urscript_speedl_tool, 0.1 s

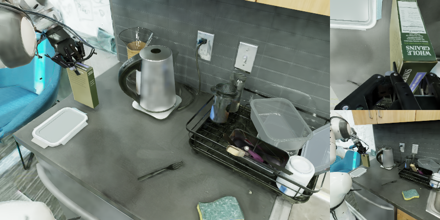R -308 521 813, 43 87 -22, 46 -1 89, 28. Camera 695, 0 66 75, 100 0 0

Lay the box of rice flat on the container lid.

speedl(in_tool([-0.043, -0.171, 0.001, 0.61, 0.90, 0.64]), a=5)
rq_move(254)
